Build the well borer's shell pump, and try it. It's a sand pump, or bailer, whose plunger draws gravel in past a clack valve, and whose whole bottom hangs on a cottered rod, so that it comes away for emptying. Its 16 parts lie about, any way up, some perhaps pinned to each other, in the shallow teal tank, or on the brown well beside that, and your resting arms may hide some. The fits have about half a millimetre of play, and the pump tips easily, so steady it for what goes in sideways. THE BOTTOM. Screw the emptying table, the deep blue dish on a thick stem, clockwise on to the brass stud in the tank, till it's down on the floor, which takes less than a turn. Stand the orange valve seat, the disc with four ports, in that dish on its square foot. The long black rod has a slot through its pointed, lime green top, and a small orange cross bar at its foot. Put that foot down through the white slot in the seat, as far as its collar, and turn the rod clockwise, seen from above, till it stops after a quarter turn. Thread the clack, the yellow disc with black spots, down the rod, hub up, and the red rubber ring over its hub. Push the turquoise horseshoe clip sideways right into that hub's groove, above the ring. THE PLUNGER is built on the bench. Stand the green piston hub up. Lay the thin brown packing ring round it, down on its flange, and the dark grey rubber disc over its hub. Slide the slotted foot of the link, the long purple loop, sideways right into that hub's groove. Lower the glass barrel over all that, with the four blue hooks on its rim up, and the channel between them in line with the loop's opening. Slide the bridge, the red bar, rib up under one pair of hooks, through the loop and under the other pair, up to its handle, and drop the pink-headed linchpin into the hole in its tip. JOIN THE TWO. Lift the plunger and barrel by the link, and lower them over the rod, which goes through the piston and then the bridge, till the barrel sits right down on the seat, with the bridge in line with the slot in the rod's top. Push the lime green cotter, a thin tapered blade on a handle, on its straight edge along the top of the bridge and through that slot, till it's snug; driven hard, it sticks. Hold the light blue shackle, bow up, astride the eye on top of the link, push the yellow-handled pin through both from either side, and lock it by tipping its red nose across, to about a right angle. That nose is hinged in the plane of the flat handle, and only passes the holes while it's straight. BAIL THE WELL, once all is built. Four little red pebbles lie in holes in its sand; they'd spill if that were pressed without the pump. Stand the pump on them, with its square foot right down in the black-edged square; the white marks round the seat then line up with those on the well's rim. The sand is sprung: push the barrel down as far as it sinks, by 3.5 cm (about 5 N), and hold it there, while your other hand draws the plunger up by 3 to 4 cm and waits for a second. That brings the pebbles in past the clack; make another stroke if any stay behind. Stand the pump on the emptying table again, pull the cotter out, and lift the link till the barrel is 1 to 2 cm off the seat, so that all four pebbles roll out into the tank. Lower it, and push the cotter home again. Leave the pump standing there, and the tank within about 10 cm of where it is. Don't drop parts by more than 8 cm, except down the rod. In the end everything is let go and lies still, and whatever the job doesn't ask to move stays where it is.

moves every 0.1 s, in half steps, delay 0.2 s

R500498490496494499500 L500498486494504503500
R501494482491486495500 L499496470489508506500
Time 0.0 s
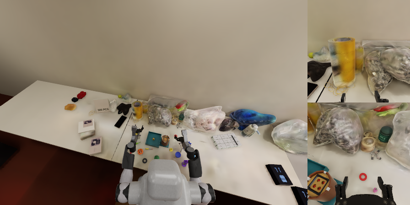C549 R570780381487556582599501515071e589774255 L465779407515527595599499484071e447774264

R507484470487478492500 L494490448481514509500
R508480460482472489500 L493490434476518512500
R512478460482472487500 L491484431474520514500
R516484449477466481500e698360537 L493484430474520514500
R517484445472462480500e672344539 L489484431476520514500
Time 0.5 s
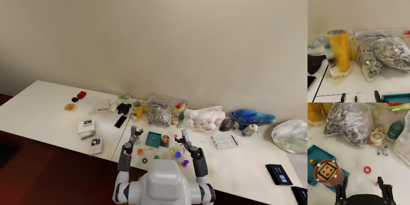C549 R568778373474566571595502533071e607764258 L465779394525546585596502471071e438771261

R524482448474464478500e634346537 L491486431474520514500
R528482459480470479500 L489486431474520514500
R515484457481470485500 L491480433476520514500
R511488478489484492500e537416516 L490486463487510510500
R510494498497496494500e520446509 L487492470490510512500
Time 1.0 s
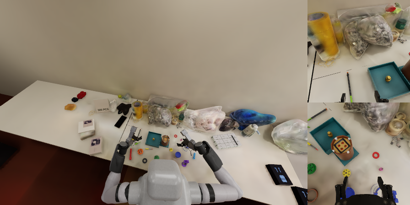C549 R569774359465583544580501561071e636737265 L465776375534568565588501453071e420761261

R507500503 L499496456483514509500
L485494460484512515500e415400514
Re510470498 L490496477491506509500e449432508
Re512460498 L489496484495506507500
R508500501 L496498476491508506500
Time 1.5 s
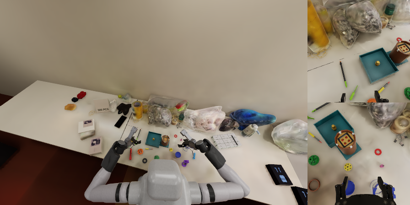C549 R570773359465584542578501562071e640726268 L463774367534577554584501445071e403744264

L497496478491506506500
L497494484495504505500
Re508464501 L496496486495504505500
Re510460500 L497498484495506505500e481456505
R506498501 L496498486495504505500e480454503
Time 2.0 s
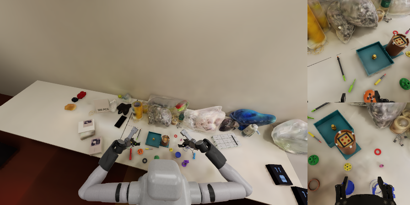C549 R570773359466584542578501562071e641722268 L463774361534582547581500441071e398735265

L494498487495504505500
L497498492
hold
hold
hold
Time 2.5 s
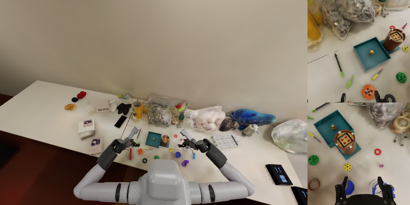C549 R571773359467584542578500562071e642719268 L463773359534584543579500439071e395729266

hold
hold
hold
R499512492500494498500
R499524484497486496500
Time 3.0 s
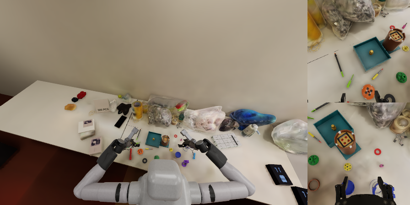C549 R571773359467584542579500562071e642718268 L463773359533584543579500439071e395729266

R499544468492476491500
R500556464492470489500
R498558462490466489500
R500560460490466489500
R497552466492470491500
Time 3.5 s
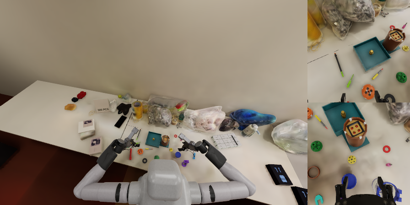C549 R571784351465589530562498579071e642717268 L463773359533584543579500439071e395729266

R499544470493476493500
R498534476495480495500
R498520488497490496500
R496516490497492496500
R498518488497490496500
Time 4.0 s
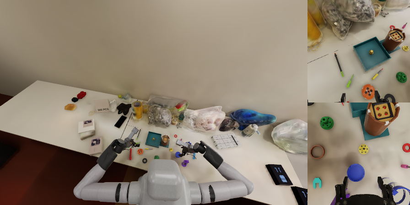C549 R570794345466592519545498590071e642719270 L463773359533584543579500439071e395729266

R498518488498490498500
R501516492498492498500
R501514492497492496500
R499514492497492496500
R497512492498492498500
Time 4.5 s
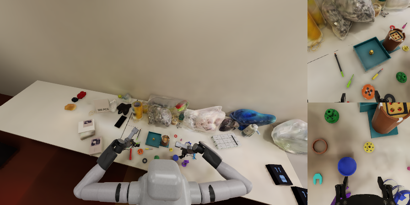C549 R570798342467593514537499593071e641721271 L463773359533584543579500439071e395729266

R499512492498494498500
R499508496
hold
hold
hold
